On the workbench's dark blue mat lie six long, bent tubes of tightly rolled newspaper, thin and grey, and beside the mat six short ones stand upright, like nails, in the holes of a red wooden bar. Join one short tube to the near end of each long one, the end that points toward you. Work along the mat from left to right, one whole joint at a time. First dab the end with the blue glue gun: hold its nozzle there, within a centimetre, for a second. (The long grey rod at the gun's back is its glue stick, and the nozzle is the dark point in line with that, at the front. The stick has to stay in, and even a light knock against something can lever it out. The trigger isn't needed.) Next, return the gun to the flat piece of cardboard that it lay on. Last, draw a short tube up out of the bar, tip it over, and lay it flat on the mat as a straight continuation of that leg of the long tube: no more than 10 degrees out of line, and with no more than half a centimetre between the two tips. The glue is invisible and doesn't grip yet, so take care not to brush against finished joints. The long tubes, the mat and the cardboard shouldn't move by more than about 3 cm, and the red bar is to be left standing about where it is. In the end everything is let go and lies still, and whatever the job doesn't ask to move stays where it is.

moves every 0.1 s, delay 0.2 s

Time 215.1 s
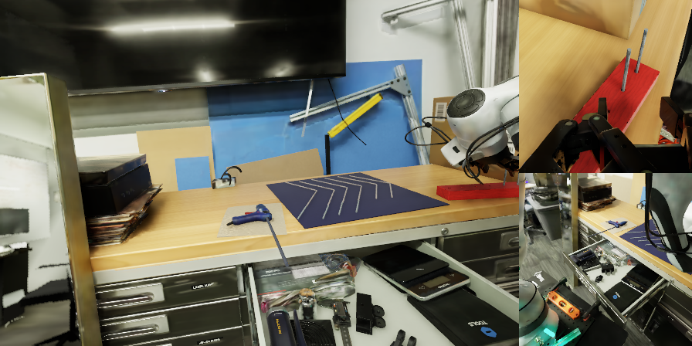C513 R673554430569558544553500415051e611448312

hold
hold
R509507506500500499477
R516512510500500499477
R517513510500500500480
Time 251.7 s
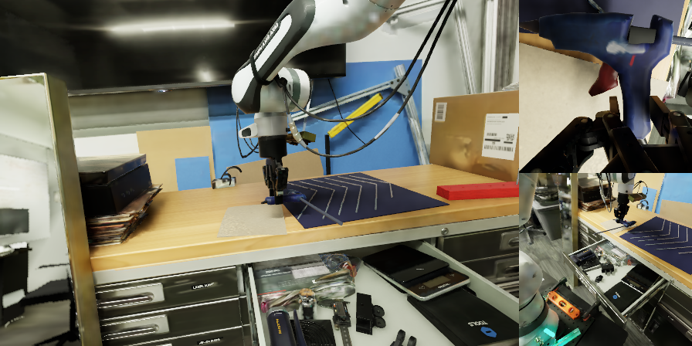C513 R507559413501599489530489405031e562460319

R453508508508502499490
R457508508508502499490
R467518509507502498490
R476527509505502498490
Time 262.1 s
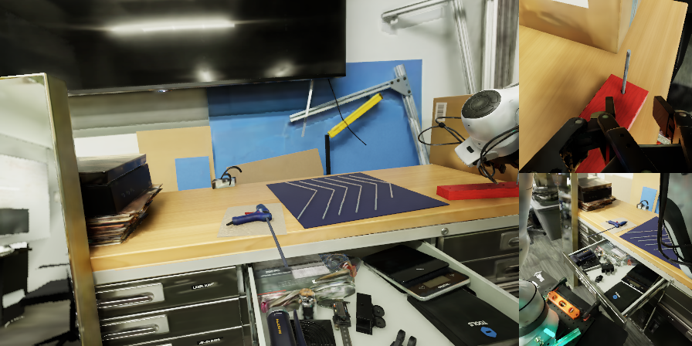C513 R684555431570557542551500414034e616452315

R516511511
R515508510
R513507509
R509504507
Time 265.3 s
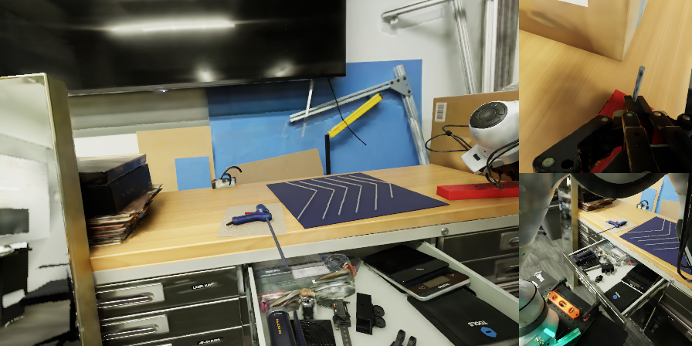C513 R694562437570558542552500414003e621461321

R498497492
R498492492
R498487492
R498483492
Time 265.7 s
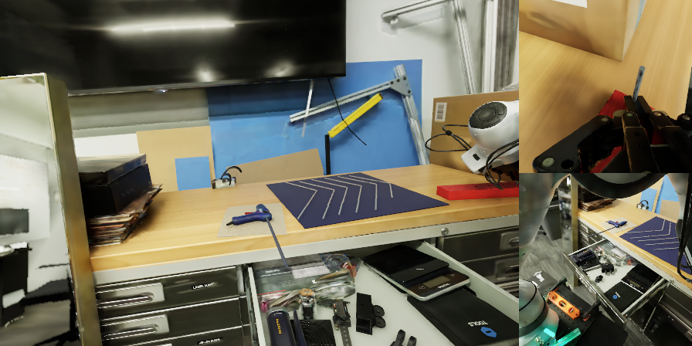C513 R694562437570558542551501414003e621461321

R498480492
R498479491
R497480490
R497478488
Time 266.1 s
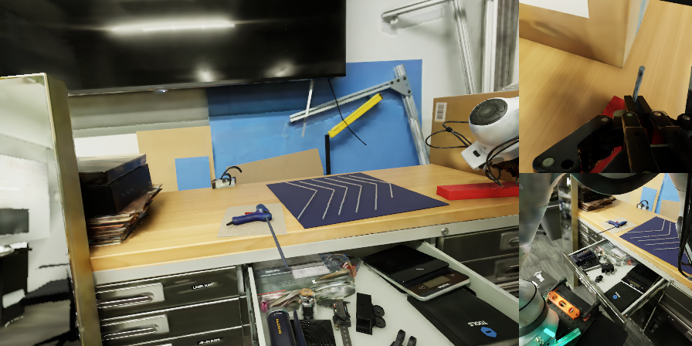C513 R694558438570557543551502414003e621460320

R497476488497499500497
R492470487499501503497
R486465487501503505497
R476474486506507510497
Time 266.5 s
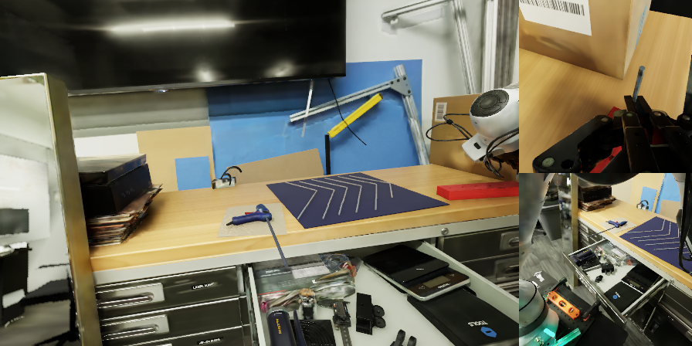C513 R694552438571556544551503414003e620457318

R469484485509509513497
R465495484511512516497
R463501483513514518497
R463503483514515518497
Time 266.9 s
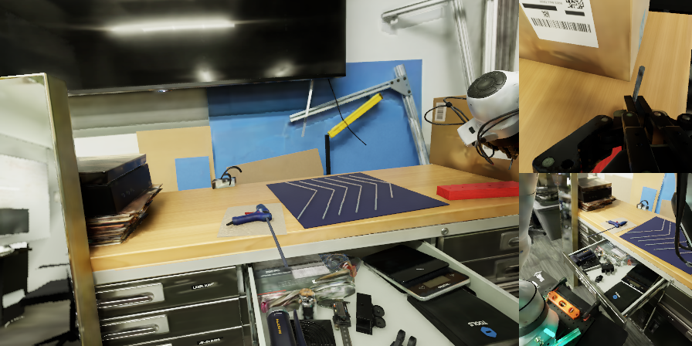C513 R689545439568559544544514412003e618453315

R464502484514516518497
R464501484514516518497
R463500485514516518497
R463500485514516518497
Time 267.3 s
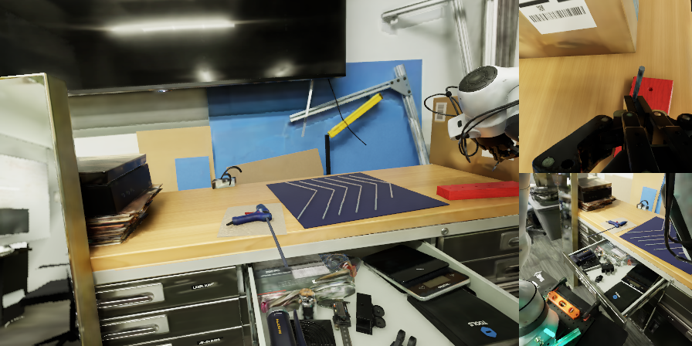C513 R679546438563564544527535410003e616450313

R462500486514517518497
R463499486513517518497
R463499486513517518497
R463499486513517518497
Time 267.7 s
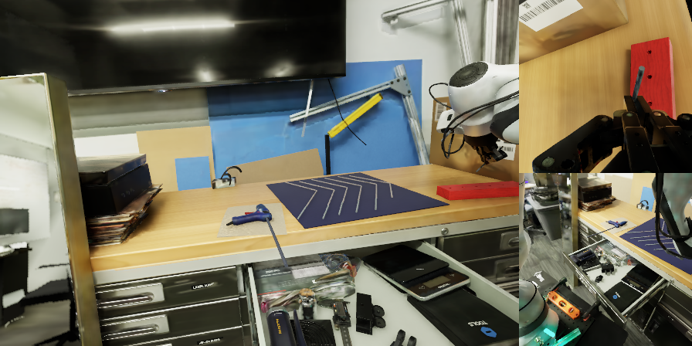C513 R668547438559568543504551414003e613448311

R464499486513517518497
R464499486513517518497
R464499487512517518497
R463499487512518518497
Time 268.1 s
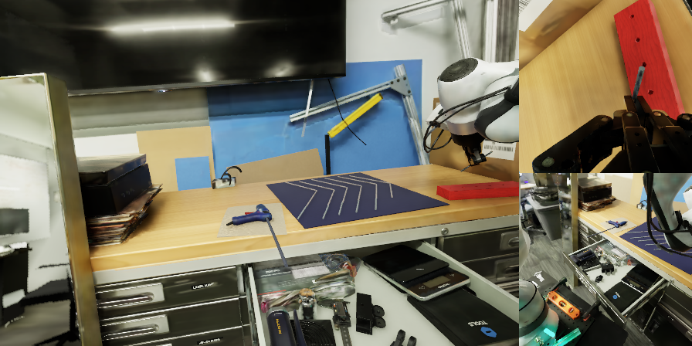C513 R658548437554572543480561423003e611446310

R463499487512518518497
R463499487512518518497
R464499487511518518497
R465499488511518518497
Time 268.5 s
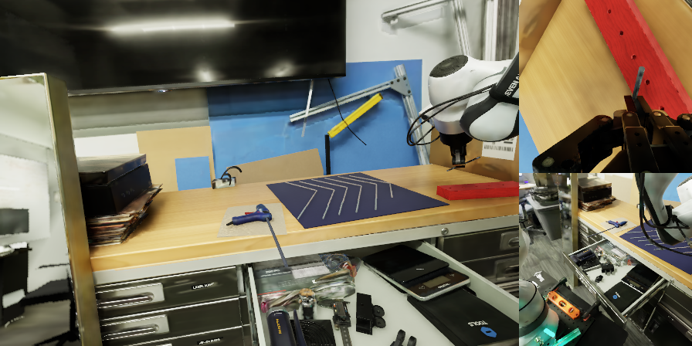C513 R648549437549576543456564438003e609445309

R465498488511519518497
R465498488510519518497
R465499488510519518497
R465498488510519518497
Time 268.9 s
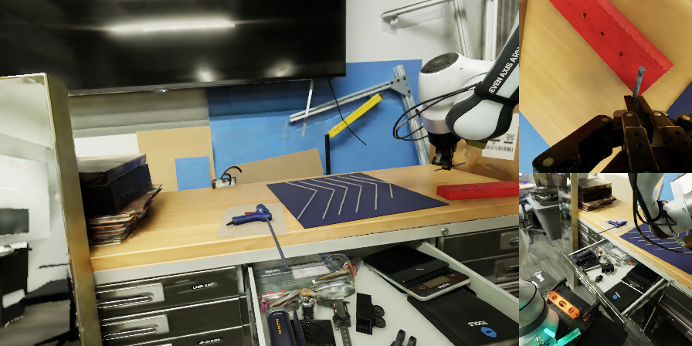C513 R638549436543579543434560456003e606444308

R466499488510519518497
R466498488509519518497
R466498488508520517497
R466498489508520517497
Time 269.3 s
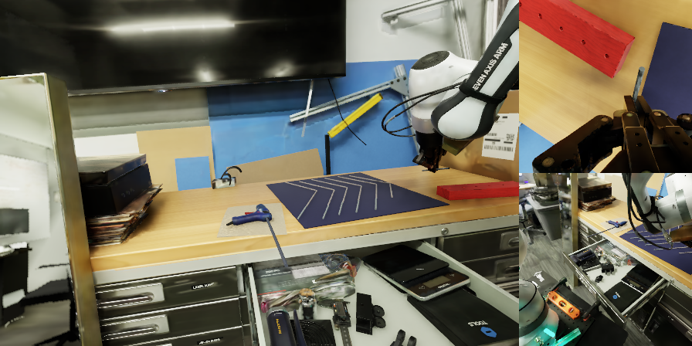C513 R627550436537582543417550477003e604443307

R466498489508520517497
R467498488507520517497
R467498488507520517497
R468498489507520517497
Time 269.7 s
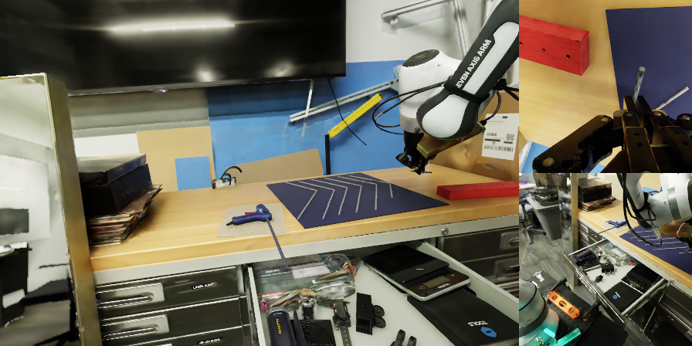C513 R617551436531585543406535499003e602442306

R470498489506519516497
R478498489505515513497
R482497490504513511497
R485497490504511509497
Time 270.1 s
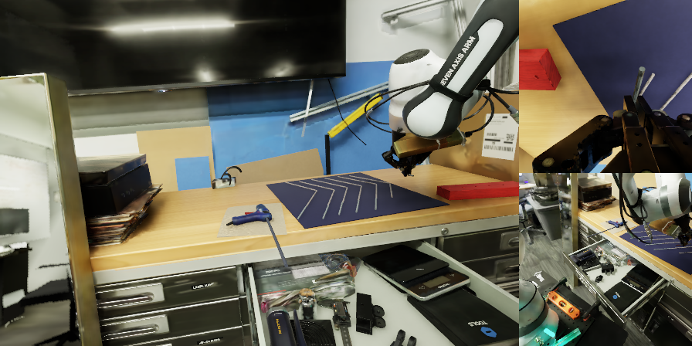C513 R607552435526587542404519520003e600442306

R486497490503510508497
R486497490503508507497
R489496490502506506497
R490496490502506506497
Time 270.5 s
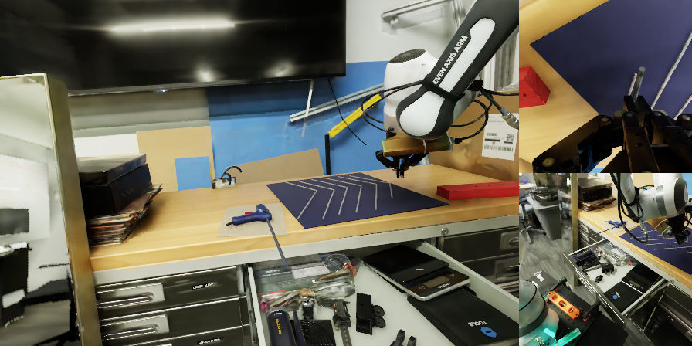C513 R602552435523588542406509532003e599442306

R491496491502506505497
R491496491502506505497
R491496491502505505497
R494496491501503504497
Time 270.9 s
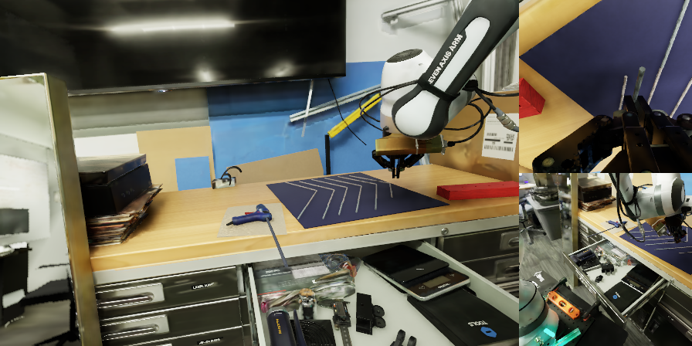C513 R599552435521588542407504538003e598442306

R497496491
R499496491
R500496491
R500496491
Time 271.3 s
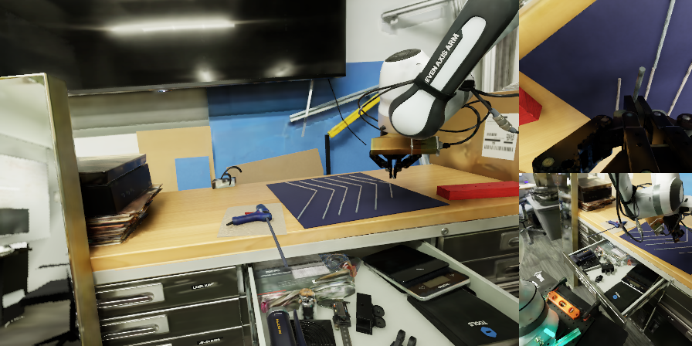C513 R597552435520589542409501541003e598442306

R501496492
R502496494
R502498496
R501499498
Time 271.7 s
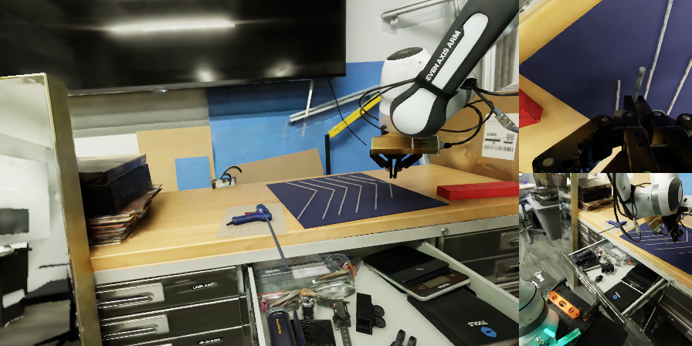C513 R597552433519589542409499542003e598441305

hold
R499501502
R500501502
R500501502
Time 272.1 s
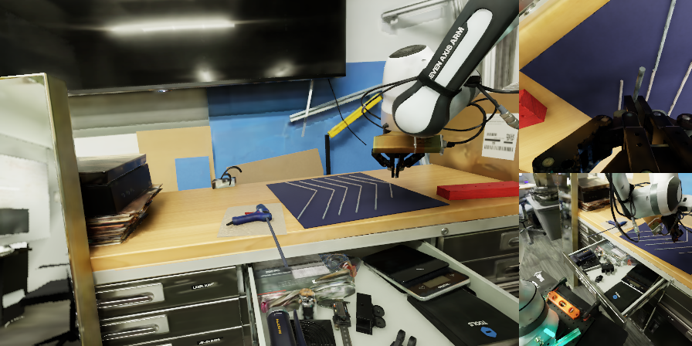C513 R597551432519589542409499542003e597440303

R500501502
R500501502
R500501502
R500501502
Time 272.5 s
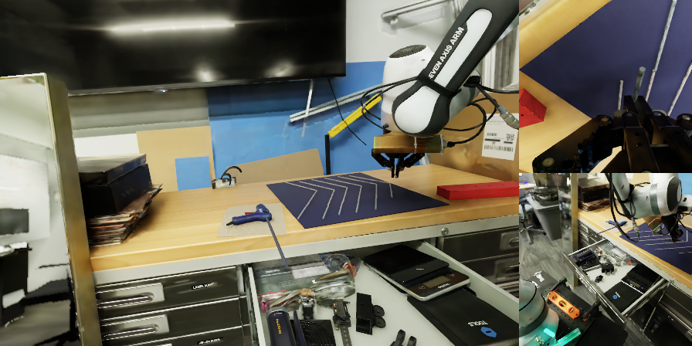C513 R598551432519589542409500541003e597440304

R500501502
R500512502
R500522502
R500534502
R500539502501500499497
R500535502
R500530502
R500523503
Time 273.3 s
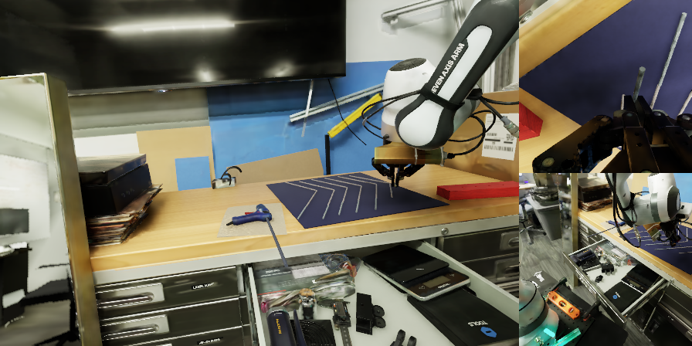C513 R598559431518589542408500540003e598442307

R500519504
R500512505
R500510506
R500509507
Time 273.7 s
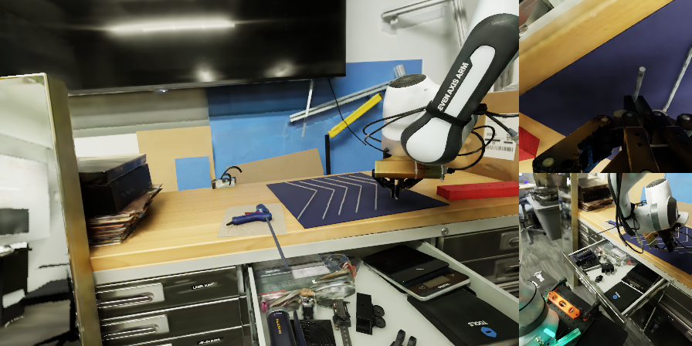C513 R598567430518589542408500540003e598445311

R500509507
R501509509
R502509510
R503508512
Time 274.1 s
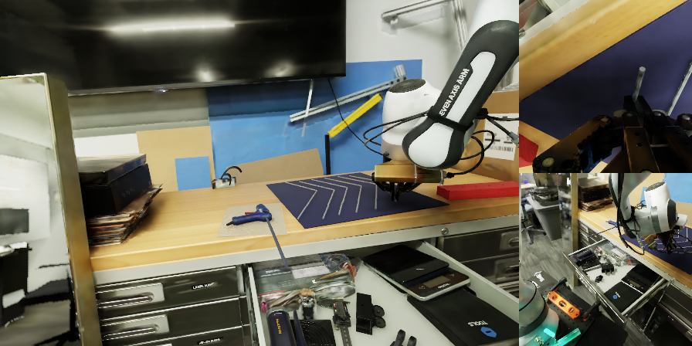C513 R597569431518589542408500540003e598446313

R503507512
R502505511
R501504509
R500502507
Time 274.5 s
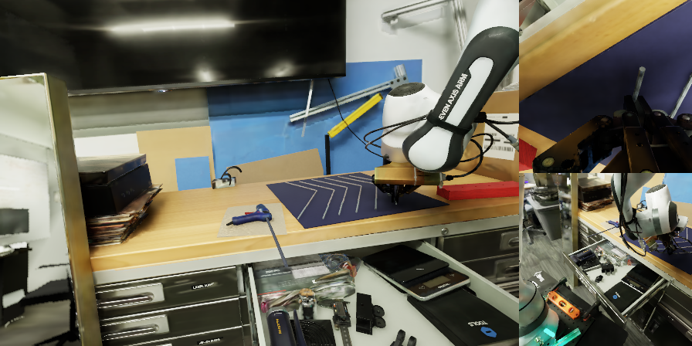C513 R598571432519589542408500540003e598447314

R500502506
R500502506
R500502506
R500502505
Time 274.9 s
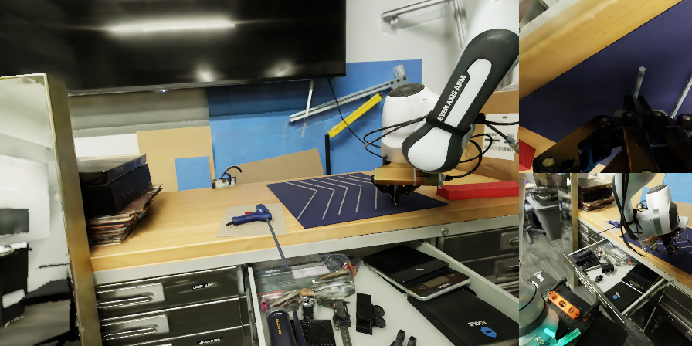C513 R598571432519589542408500540003e598448315

R500502504
R500501502
hold
hold
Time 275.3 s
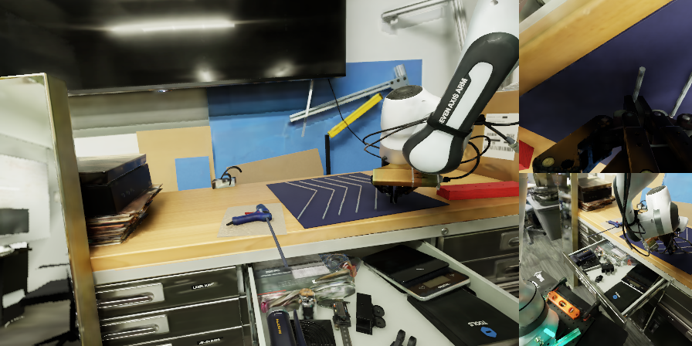C513 R598571434519588543409500541003e598448316

hold
R500500499500500500514
hold
hold
